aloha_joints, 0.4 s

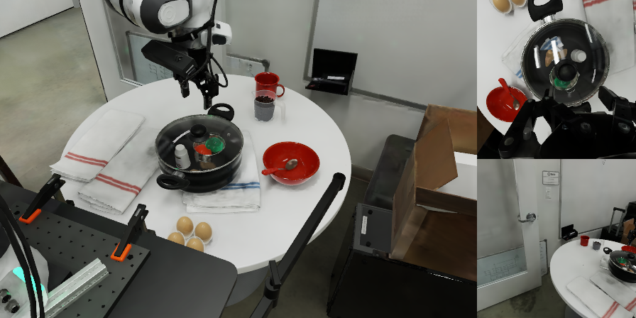R joints 18 31 -24 -123 27 151 -6, 562 -66 236, 1 3 -100, 34 94 3, 71. Camera -128 -437 753, 69 25 -68, 35 -94 1
[0.312, 0.541, -0.412, -2.151, 0.467, 2.630, -0.108, 0.85]

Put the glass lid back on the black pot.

[0.350, 0.531, -0.446, -2.169, 0.423, 2.629, -0.058, 0.85]
